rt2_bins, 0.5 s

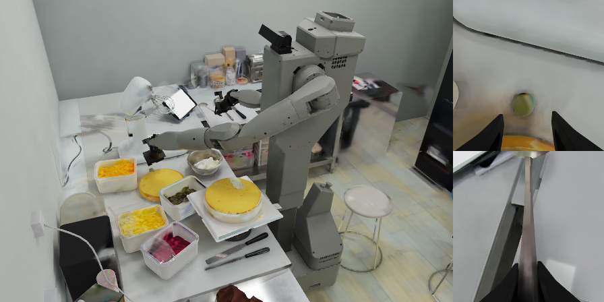R 182 -620 92, 31 -58 -75, -95 -27 -18, 17. L 670 -272 60, 12 -47 -88, -97 -26 1, 44. Camera 900 1491 1321, -29 -77 -56, -94 35 0

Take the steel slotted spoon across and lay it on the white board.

0 111 84 104 114 154 90 255 128 128 128 128 128 128 125
